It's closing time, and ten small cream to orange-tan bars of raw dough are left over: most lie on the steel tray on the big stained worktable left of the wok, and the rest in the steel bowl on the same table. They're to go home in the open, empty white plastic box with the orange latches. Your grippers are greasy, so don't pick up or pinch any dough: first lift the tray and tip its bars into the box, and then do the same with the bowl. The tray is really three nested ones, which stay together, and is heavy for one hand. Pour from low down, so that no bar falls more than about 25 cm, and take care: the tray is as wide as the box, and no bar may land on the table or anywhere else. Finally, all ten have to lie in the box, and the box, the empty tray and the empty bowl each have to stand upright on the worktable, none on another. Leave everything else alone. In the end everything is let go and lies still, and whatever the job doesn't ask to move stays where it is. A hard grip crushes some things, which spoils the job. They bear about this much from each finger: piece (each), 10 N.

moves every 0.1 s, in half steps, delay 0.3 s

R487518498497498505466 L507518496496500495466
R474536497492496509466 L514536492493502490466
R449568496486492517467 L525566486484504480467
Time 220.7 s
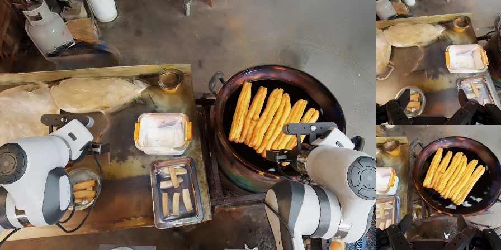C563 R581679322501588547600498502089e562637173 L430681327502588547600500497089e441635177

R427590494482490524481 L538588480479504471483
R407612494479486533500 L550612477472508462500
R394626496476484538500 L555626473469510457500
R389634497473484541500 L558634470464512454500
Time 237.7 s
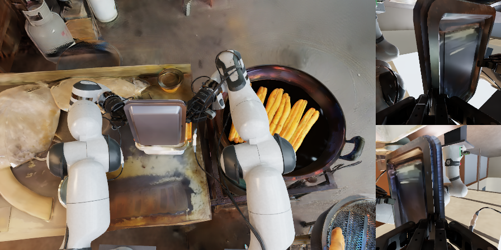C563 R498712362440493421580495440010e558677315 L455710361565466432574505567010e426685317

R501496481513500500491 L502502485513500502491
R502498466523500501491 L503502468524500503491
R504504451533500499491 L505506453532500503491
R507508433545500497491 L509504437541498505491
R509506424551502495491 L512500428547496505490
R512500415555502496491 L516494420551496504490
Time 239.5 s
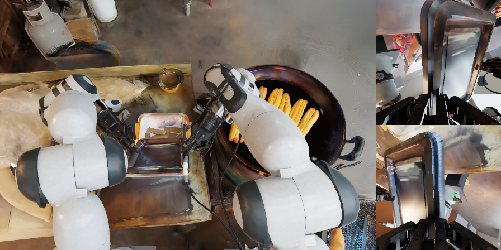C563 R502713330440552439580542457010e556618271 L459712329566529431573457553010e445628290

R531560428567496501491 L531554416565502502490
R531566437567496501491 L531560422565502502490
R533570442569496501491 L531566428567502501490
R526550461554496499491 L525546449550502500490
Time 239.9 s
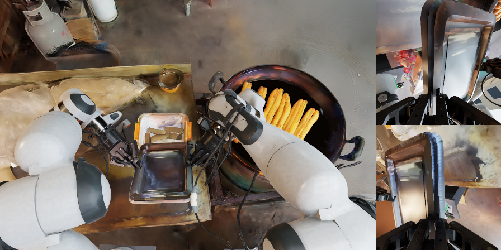C563 R505722318439566457579555471010e566610249 L462721316567549444574445539010e440614266

R523554470550498500491 L523550458548504500490
R519562480551498502491 L520556469549504502490
R516560491549498502491 L515554481547504503490
R515570494546498501491 L514566483545504503490
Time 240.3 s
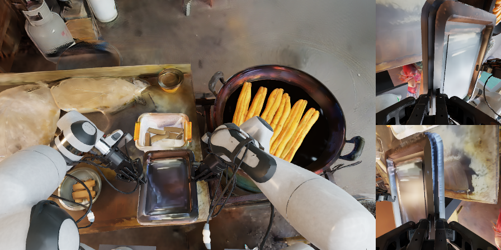C563 R509731308439574472579559486010e574609236 L466730306567560457573438527010e433610248

R514576498544498500491 L513572488542504502490
R514582506544498500491 L513580496542504500490
R514588511532498497491 L513586502534504501490
R511594517524496495491 L512592507523504501490
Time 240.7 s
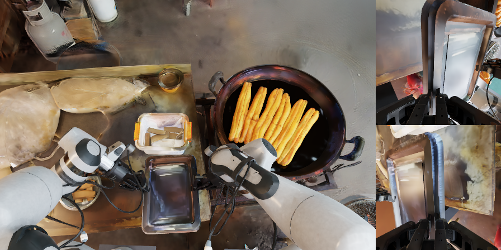C563 R511742304437576485578563496010e576609233 L468741302566568468575436516010e430609241

R509596522515496494491 L508592512515506502491
R502594535510494493491 L502590527511508501490
R498588544508494491491 L497584538509508502490
R496572549508494491491 L495566545509508502490
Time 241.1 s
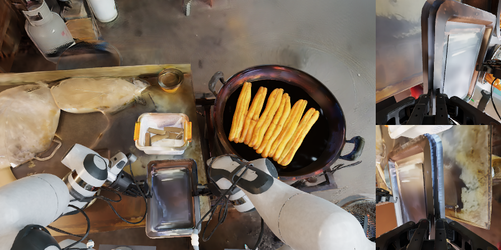C563 R512754302435576495576565501010e572609239 L469753300566571476574434510010e433610245

R494560552508494493491 L494554550509510502490
R496548551508492493491 L495542547509510502490
R497540547510492493491 L498534542508510500490
R500534542510492493491 L501528537508510500490
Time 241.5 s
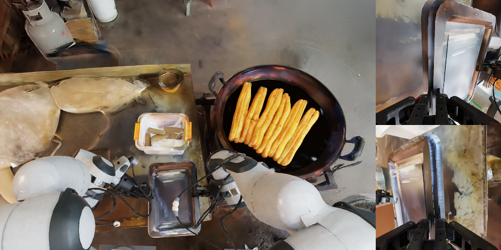C563 R511764305436577495577564500010e561611252 L468764302566571477575434511010e441612260

R504528534511492495491 L503522530508510500490
R504526528511492495491 L505520524508510500490
R505526526511492495491 L504520522508510500490
R507526523511492495491 L506520519508510500490
